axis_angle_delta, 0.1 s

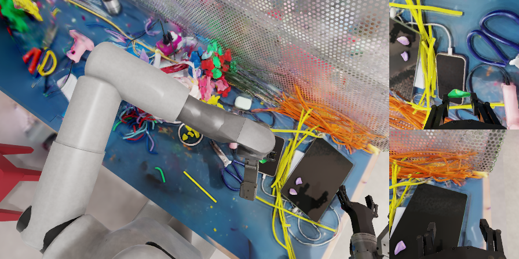R 471 -332 118, 81 21 -55, 25 -97 -1, 72. L 402 -50 98, 17 -27 -95, -35 88 -32, 36. Camera 201 62 846, 19 14 -97, 60 -80 0

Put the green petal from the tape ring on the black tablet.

right gripper: 7.2
left position: 2.6 -6.8 -0.3; rotation: -0.47 0.19 0.86 8.6; gripper: 2.5
